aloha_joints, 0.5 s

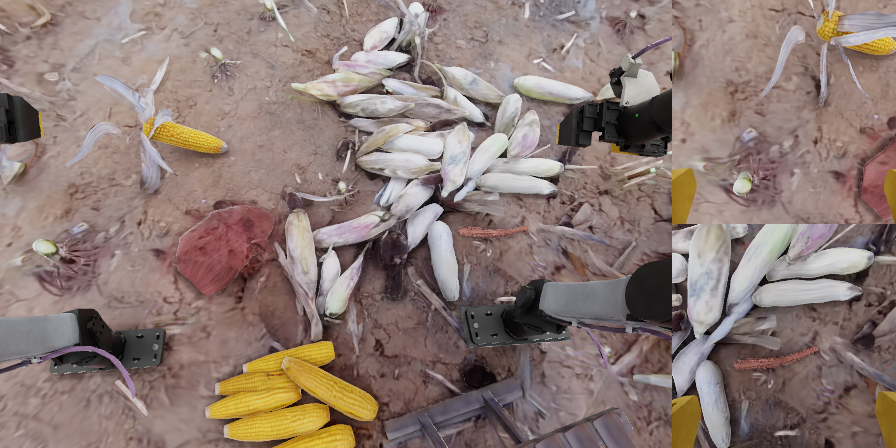R joints -22 77 86 -78 -7 -11, 266 -486 516, 36 -2 -93, -17 -98 -4, 87. L joints 13 79 101 -84 5 10, 280 449 576, 48 1 -88, 2 -100 0, 93. Camera -81 -1 991, 41 -6 -91, -7 -100 4
[0.219, 1.375, 1.761, -1.468, 0.093, 0.182, 1.00, -0.388, 1.349, 1.494, -1.360, -0.118, -0.185, 0.93]

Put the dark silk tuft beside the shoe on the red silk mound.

[0.219, 1.375, 1.761, -1.468, 0.093, 0.182, 1.00, -0.551, 1.472, 1.347, -1.233, -0.140, -0.142, 0.86]
